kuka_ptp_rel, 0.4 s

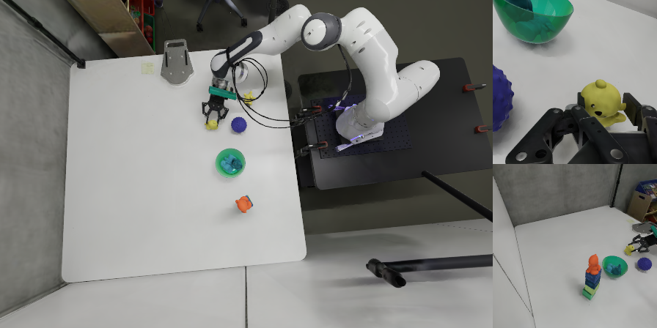R joints -59 80 42 -79 22 129 33, 672 -123 66, 36 82 -45, 92 -22 33, 50. Camera 543 276 1131, -2 -15 -99, -99 12 0

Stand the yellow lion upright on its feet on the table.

PTP_REL {A1 -0.01, A2 0.37, A3 0.16, A4 0.55, A5 -0.60, A6 -0.36, A7 0.37}
GRIP(10.3)
